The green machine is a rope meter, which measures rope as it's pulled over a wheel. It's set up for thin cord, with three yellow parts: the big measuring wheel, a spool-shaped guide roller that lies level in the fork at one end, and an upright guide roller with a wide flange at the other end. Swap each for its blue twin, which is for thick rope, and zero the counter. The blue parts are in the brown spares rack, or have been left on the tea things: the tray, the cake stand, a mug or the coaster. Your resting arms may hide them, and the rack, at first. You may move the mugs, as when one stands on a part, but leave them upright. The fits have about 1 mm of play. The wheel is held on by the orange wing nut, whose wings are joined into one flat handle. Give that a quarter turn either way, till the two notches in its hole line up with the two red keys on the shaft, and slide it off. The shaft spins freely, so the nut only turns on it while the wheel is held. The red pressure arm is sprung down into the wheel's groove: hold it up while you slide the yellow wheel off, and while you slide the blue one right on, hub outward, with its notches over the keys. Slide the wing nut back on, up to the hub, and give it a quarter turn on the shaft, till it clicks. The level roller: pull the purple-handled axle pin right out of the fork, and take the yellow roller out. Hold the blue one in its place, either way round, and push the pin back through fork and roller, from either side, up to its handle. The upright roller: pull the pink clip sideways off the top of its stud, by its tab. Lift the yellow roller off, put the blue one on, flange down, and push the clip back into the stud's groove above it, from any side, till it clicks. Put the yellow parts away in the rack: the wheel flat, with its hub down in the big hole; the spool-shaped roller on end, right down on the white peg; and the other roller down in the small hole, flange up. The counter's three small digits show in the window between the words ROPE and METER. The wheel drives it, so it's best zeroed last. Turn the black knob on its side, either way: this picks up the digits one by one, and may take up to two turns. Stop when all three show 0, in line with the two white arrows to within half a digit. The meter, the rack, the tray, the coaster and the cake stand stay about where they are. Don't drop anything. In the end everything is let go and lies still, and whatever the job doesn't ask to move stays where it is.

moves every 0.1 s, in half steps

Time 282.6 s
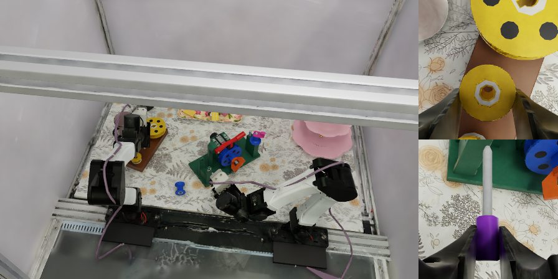C552 R508793425461536585578465551018 L428797486503560580600503495039

L503536483487500499490
L505536482487500499490
L503536480486500498490
L503536480486500498490
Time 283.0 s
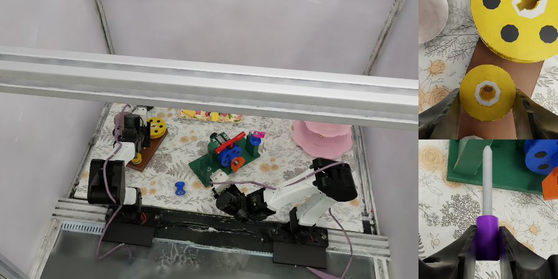C552 R508793425461536585578465551018 L428797487503560580600503495039

L503536480484500499490
L505536479484500499490
L502534479484500499490
L504530478487500499490
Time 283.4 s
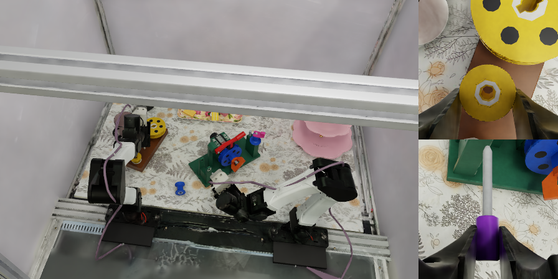C552 R508793425461536585578465551018 L428797487503559580600503495039

L502526479487500499490
L502526479487500499490
L503526476487500499490
L503526476487500499490
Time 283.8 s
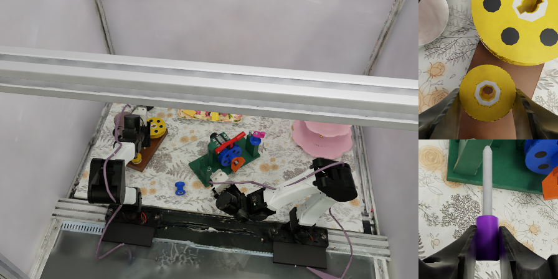C552 R508793425461536585578465551018 L428797487503559581600502495039

L501526477487500499490
L502524479487500499490
L502524479487500499490
L501522480488500501490
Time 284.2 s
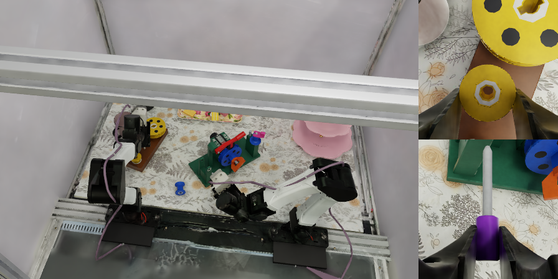C552 R508793425461536585578465551018 L428797487502559581600502496039

L501524480488502501490
L501522480488502501490
L501522480488502501490
L501522480488502501490
L501522480488502501490
L501522480488502501490
L501522480488502501490
L501518477486502500490
L500512473484502502490
L500504473484502502490
L500498473482502503490
L502492474482502503490
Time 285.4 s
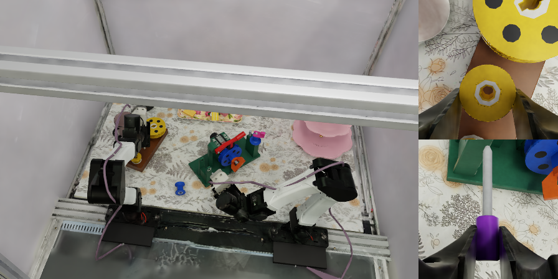C552 R508793425461536585578465551018 L428798486502561579600502496039

L501484477485502503490
L501474484492502503490
L501462494
L499456508507500503490
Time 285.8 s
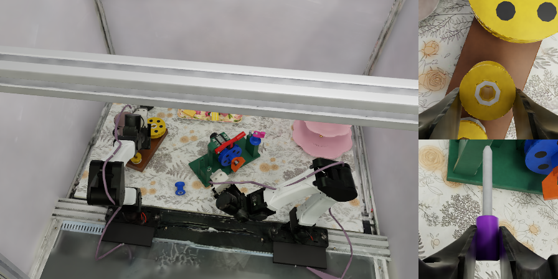C552 R508793425461536585578465551018 L429799482503567574600501495040

L499456516510500503490
L498460518511500502490
L497464520514500502490
L498466521514500502490
L497470520514500502490
L497472520513500501490
L497476520511500502490
L497476520511500502490
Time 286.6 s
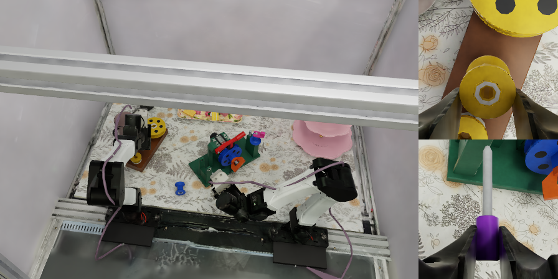C552 R508793425461536585578465551018 L429799482503569573600501495039

L497476520511500502490
L497474520514500502490
L497472520514500502490
L497472520514500502490
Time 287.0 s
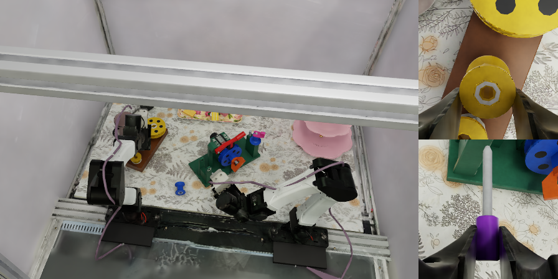C552 R508793425461536585578465551018 L429800482503568573600501495039

L497472517511500502490
L497472517511500502490
L497472517511500502490
L497472517511500502490
L497474517511500502490
L498476518510500500490
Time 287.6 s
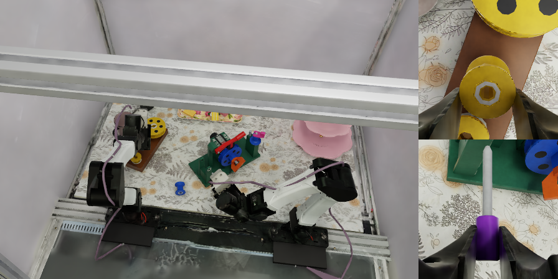C552 R508793425461536585578465551018 L429799482502568573600502495039

L500480517510500500490
L500480517509500499490
L502480516509500499490
L502482516509500499490
L503484515507500500490
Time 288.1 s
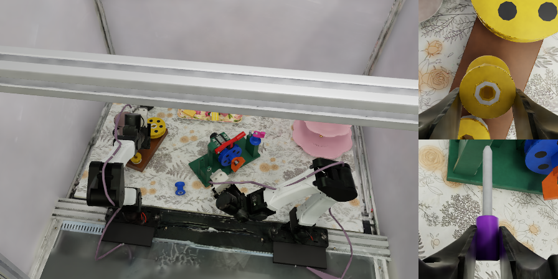C552 R508793425461536585578465551018 L428797483502566575600503495039

L502490510
L502492506
hold
hold
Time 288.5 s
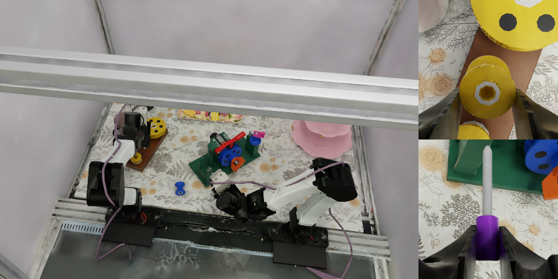C552 R508793425461536585578465551018 L428796484502565576600503495039

L500504497
L502504499
L502504499
L502504499
L502504499
L502504499
L502504499
L500504497
L501504494494500499490
L501506492489500498490
L500504490484500499490
L499504488483500497490
L498506487482498498490
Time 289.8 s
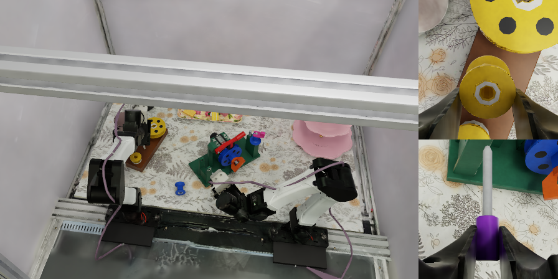C552 R508793425461536585578465551018 L428795485502567574600503495039

L498508484480498497490
L498508484480498497490
L497508482480498497490
L500508483480498497490
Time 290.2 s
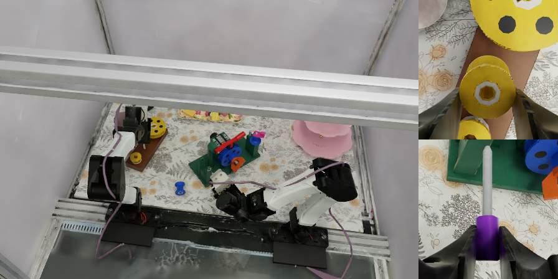C552 R508793425461536585578465551018 L429794485501571570600503495039

L500508483479498495490
L500508483479498495490
L501508480479498495490
L501508480478498493490
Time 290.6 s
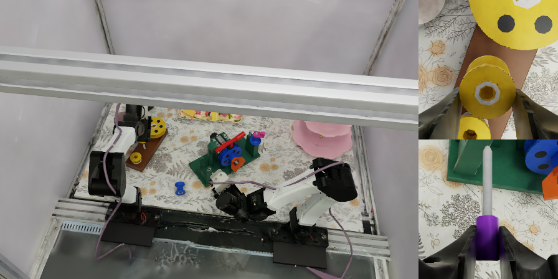C552 R508793425461536585578465551018 L429793485501575567600503495039

L499508478478498493490
L500506483479498495490
L500504486481498494490
L501508487487498495490
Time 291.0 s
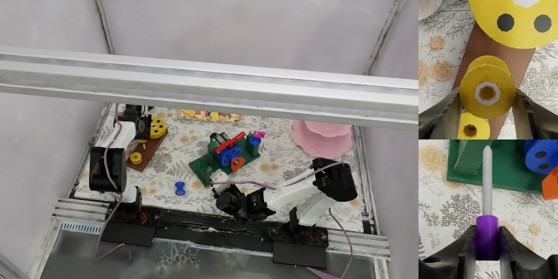C552 R508793425461536585578465551018 L429792485501579562600502495039

L499512488489498495490
L498518484491498494490
L498520484491498494490
L498522484491498494490
L498524484492498496490
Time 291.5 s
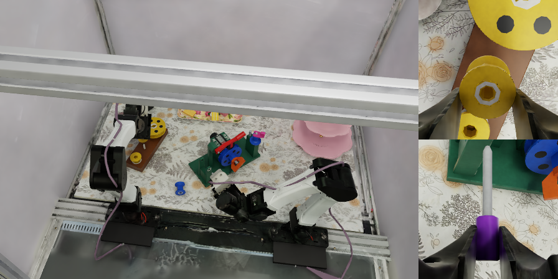C552 R508793425461536585578465551018 L429792485502579561600502495039

L498526484492498496490
L498528484492498496490
L498528484492498496490
L499530481492498496490
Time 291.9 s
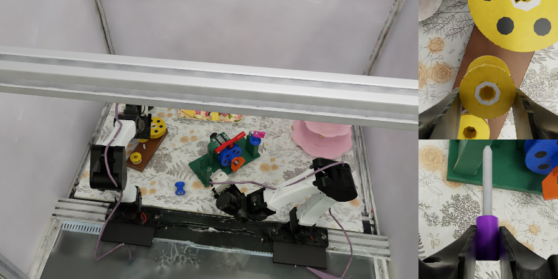C552 R508793425461536585578465551018 L429793486502579561600502495039

L499528481490498497490
L498528480489498495490
L498526480490498497490
L499526481492498496490
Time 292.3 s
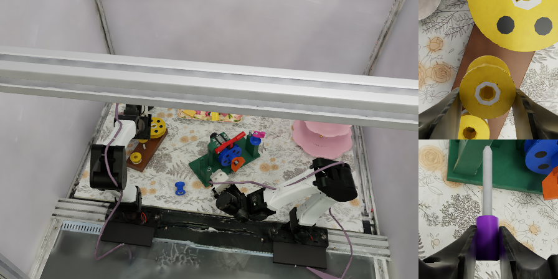C552 R508793425461536585578465551018 L429793486502579561600502495039

L499524481492498496490
L500516486495498496490
L499504496
hold
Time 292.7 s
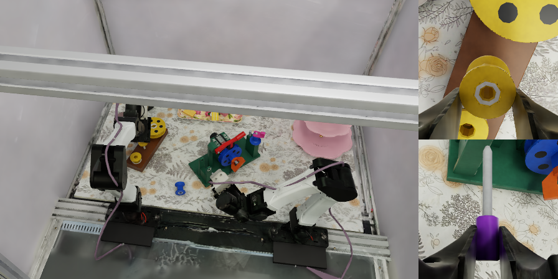C552 R508793425461536585578465551018 L429796483503581558600500496039

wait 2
L500500497
L500502497
L502504499
L504504499
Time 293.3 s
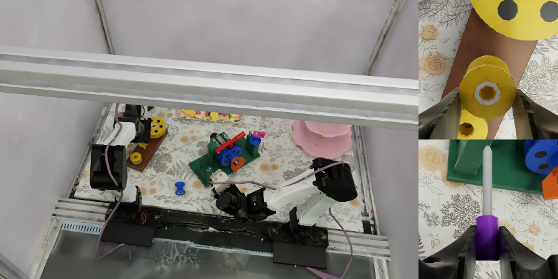C552 R508793425461536585578465551018 L429797483503582558600500496039

L504504499
L504504502
L502502503
L502500506
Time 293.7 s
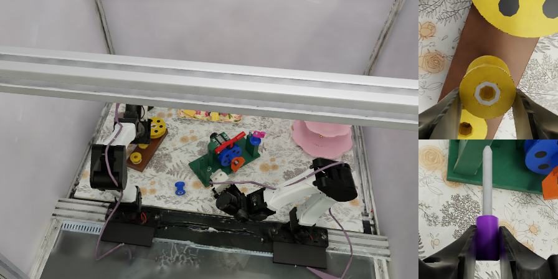C552 R508793425461536585578465551018 L429798482503582557600499496039

L502502506
L501504504
L501506504
L501508504
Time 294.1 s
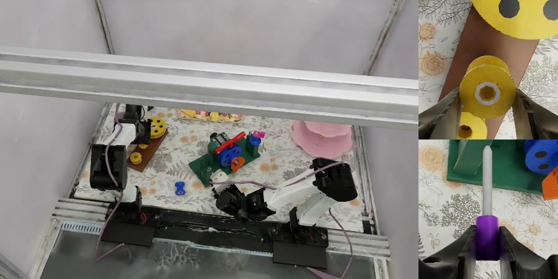C552 R508793425461536585578465551018 L429799483503581558600499497039

L501510502
L501512502
L500510500
L500508500
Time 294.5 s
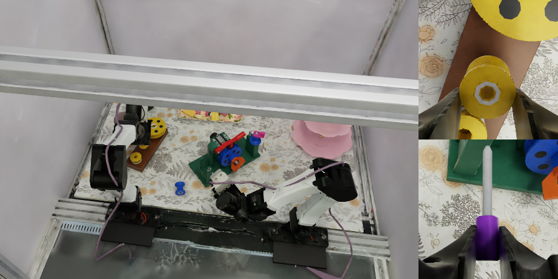C552 R508793425461536585578465551018 L429800483503581559600499497039

L500506500
L500504500
L500504500
L500504500
L500504500
hold
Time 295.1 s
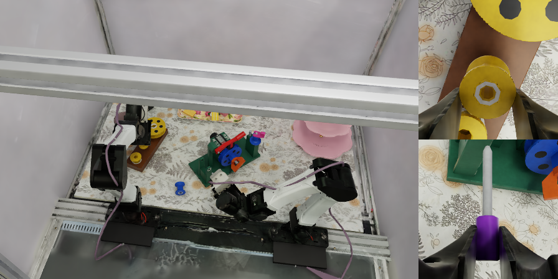C552 R508793425461536585578465551018 L429800483503581558600499497039

hold
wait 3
L502506503
L502510506501502502490
L502516506
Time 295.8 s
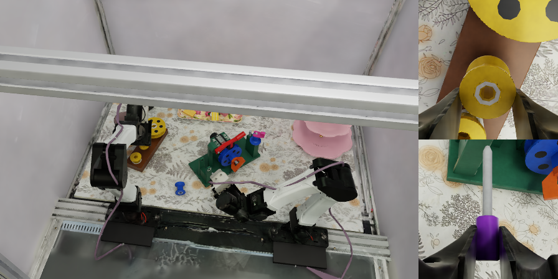C552 R508793425461536585578465551018 L429801483503581558600499496039

L501516504
L501514504
L501512504
L502510503
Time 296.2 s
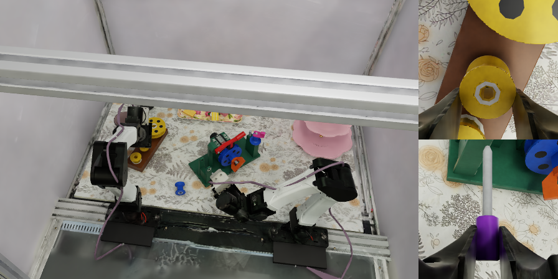C552 R508793425461536585578465551018 L429804483503581558600500496039

L501510502500500500490
L501506502
hold
L501500502500502500517
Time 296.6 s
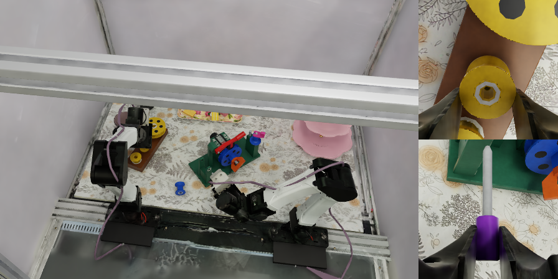C552 R508793425461536585578465551018 L429805483503582558600500496039

L501500502500502500517
L501500502500500500517
hold
hold
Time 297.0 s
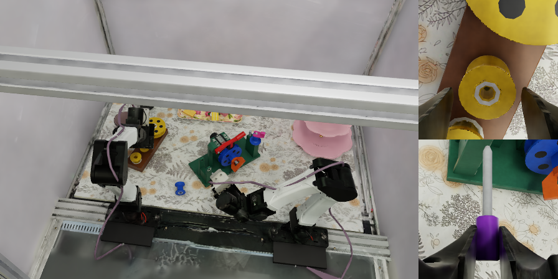C552 R508793425461536585578465551018 L429806483503582558600500496055

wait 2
L500470500
L500442500
L517430479492498499500
L534420461484498499500
L539438451479496498500
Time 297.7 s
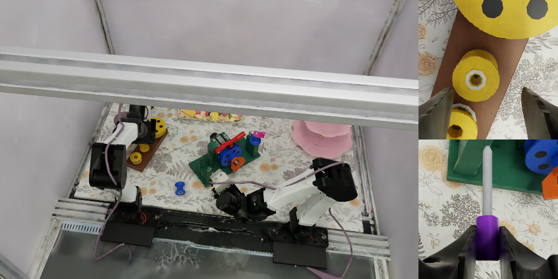C552 R508793425461536585578465551018 L433797482504583556600499494055

L540464428467492499500
L538478415461486500500
L538482412461486500500
L543482411460486502500
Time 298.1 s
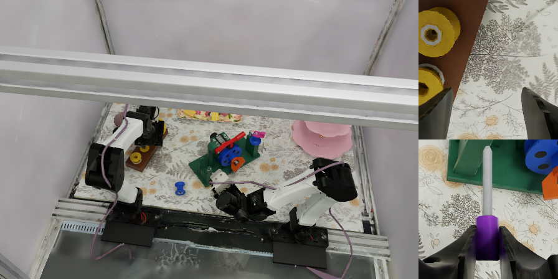C552 R508793425461536585578465551018 L441794472505590543600497494055

L540486411460484502500
L536488416461484503500
L537492413458482503500
L538492412458482503500
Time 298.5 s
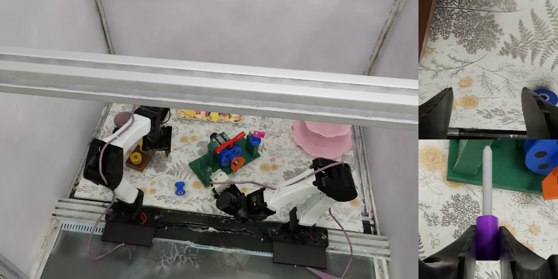C552 R508793425461536585578465551018 L449793462504596527600497498055

L537492418461482503500
L542494414460484502500
L546496412460484502500
L545496415460484502500
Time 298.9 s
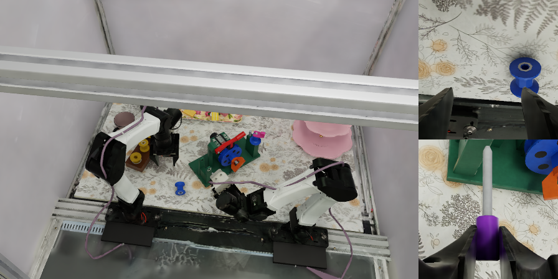C552 R508793425461536585578465551018 L457795451501599511600499501055

L547498413458484500500
L548500415458484500500
L547500418458484500500
L541508430466486500500
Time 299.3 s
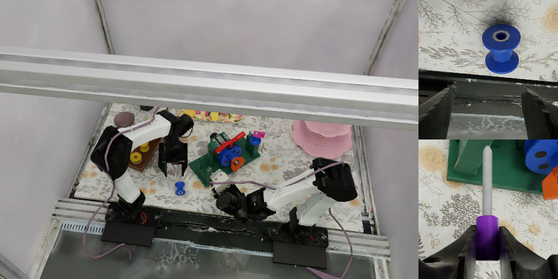C552 R508793425461536585578465551018 L465798441502600495600499505055

L532514445473486500500
L524516458477486499500
L516520464481488501500
L504522470484490502500
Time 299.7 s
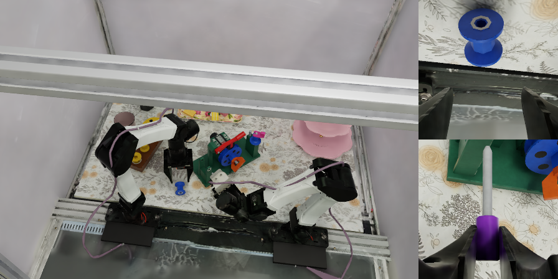C552 R508793425461536585578465551018 L469801437503599488600498509055

L497520475488494504500
L493516480490496502500
L492516481491496504500
L489516481489496505500
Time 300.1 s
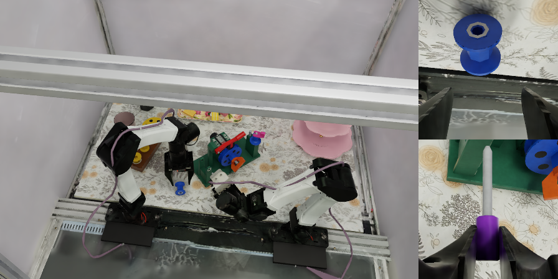C552 R508793425461536585578465551018 L470804436504599487600498510055

L489518481489498505500
L489512481489498505500
L489506481491498504500
L489500481491498504500
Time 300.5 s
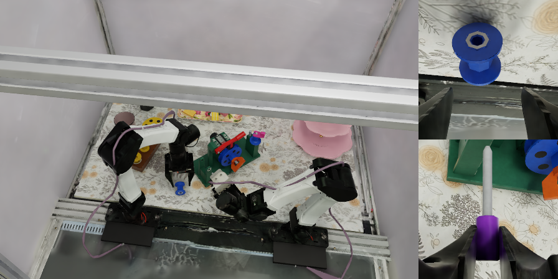C552 R508793425461536585578465551018 L470806436504599487599498510055

L489498481491498504500
L489496481491498504500
L489496481491498504500
L487496482492498506500
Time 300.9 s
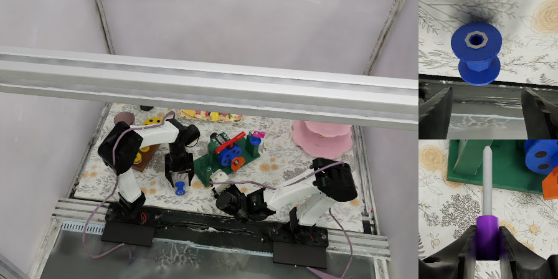C552 R508793425461536585578465551018 L470806436504599486599497510055

L488496484492498506500
L491498487493498505500
L494498492
L498500497
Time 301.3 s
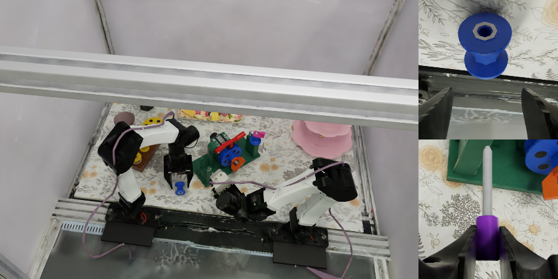C552 R508793425461536585578465551018 L469806434502598483599500511055

hold
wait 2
L505516507503500498500
L509530509505500497500
L510544508505500497500
